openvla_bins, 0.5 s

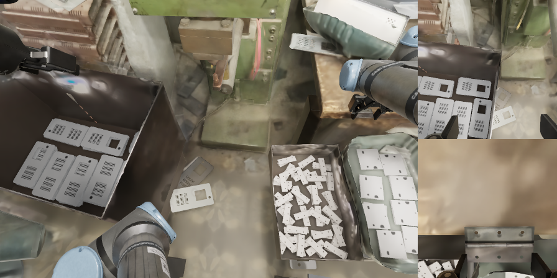R 542 -78 843, 7 55 83, 99 3 -11, 71. L -307 -141 491, 12 -3 99, 99 7 -12, 87. Camera 771, -9 -45 -89

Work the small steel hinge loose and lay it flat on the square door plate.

127 131 120 136 128 128 90 128 128 128 128 128 128 255
